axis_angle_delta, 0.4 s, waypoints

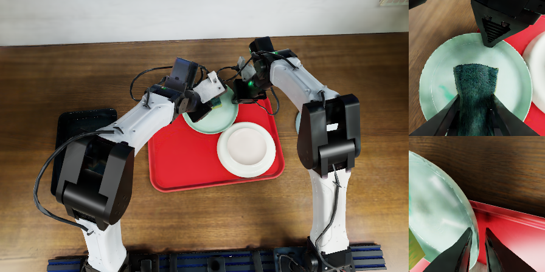R 482 -93 32, 9 39 -92, 19 -91 -37, 16. L 448 7 85, 37 -44 -82, -86 -50 -12, 33. Camera 66 24 790, 36 -1 -93, -4 -100 -1

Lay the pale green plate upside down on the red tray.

right position: -0.6 0.0 -0.4; rotation: -0.55 0.81 0.21 1.8; gripper: 1.3
left position: 0.0 0.0 -0.1; rotation: -0.97 -0.08 -0.22 0.1; gripper: 2.1
